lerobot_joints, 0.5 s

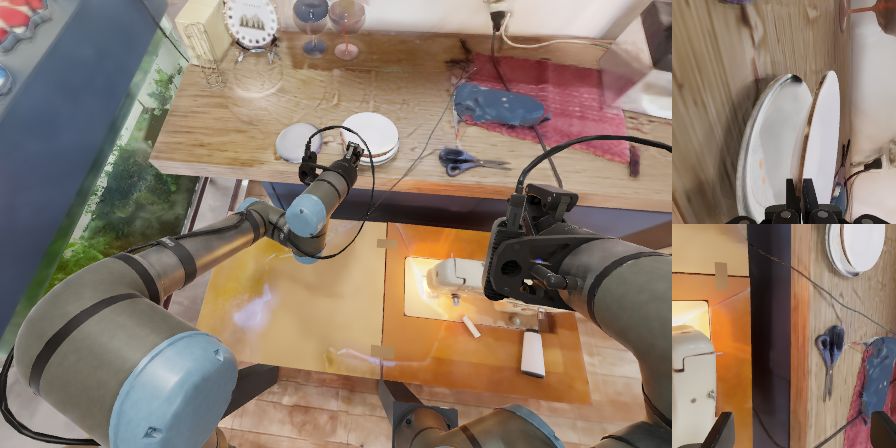R joints -63 -54 -114 -72 74 -67, 405 -332 435, 58 -1 -82, 82 0 58, 87. L joints -110 -123 -103 21 90 -91, 692 -90 220, 86 -29 -42, 40 -13 91, 4. Camera 235 -103 843, 36 8 -93, 10 -99 -5
{"right_j1.pos": -63.3, "right_j2.pos": -53.8, "right_j3.pos": -113.7, "right_j4.pos": -71.8, "right_j5.pos": 73.9, "right_j6.pos": -67.2, "right_grip.pos": 100, "left_j1.pos": -110.3, "left_j2.pos": -123.2, "left_j3.pos": -103.5, "left_j4.pos": 20.8, "left_j5.pos": 89.9, "left_j6.pos": -90.9, "left_grip.pos": 5}

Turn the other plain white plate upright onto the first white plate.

{"right_j1.pos": -63.3, "right_j2.pos": -53.8, "right_j3.pos": -113.7, "right_j4.pos": -71.8, "right_j5.pos": 73.9, "right_j6.pos": -67.2, "right_grip.pos": 100, "left_j1.pos": -110.3, "left_j2.pos": -126.0, "left_j3.pos": -102.4, "left_j4.pos": 22.5, "left_j5.pos": 90.0, "left_j6.pos": -91.0, "left_grip.pos": 0}
